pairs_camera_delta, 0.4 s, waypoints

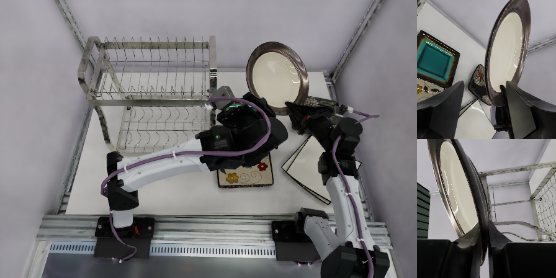R 248 -103 792, -40 -77 49, -8 56 82, 6. L 120 -89 704, 4 -77 64, 68 -45 -58, 56. Camera 968, 0 -50 -87

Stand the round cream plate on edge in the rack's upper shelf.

R: position x=+1 y=-1 z=+2 rotation rx=-0.5 ry=+0.2 rz=+0.1 grip=-6 | L: grip=-1
